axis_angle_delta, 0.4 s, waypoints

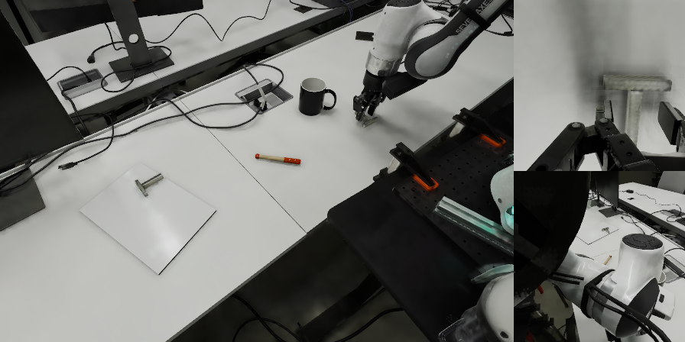R 471 -158 20, 0 0 -100, 0 100 0, 47. Camera 23 504 633, 55 -31 -77, -52 -85 -3

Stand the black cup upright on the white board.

position: 1.9 1.8 9.9; rotation: 0.04 -0.31 -0.95 0.2; gripper: 5.4
